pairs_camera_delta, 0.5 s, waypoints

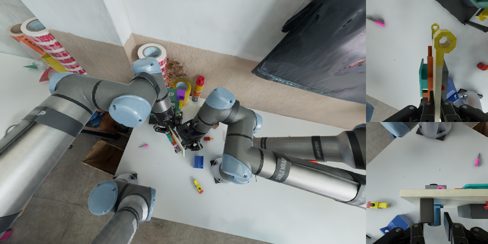R 11 115 546, -35 61 71, -54 -75 39, 33. L -56 49 530, 15 65 75, 84 -48 25, 8. Camera 762, 7 -38 -92

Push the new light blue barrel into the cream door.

R: position x=+100 y=-66 z=-70 rotation rx=-13.1 ry=+0.3 rz=+27.0 grip=+1 | L: position x=+0 y=+0 z=+0 grip=-8
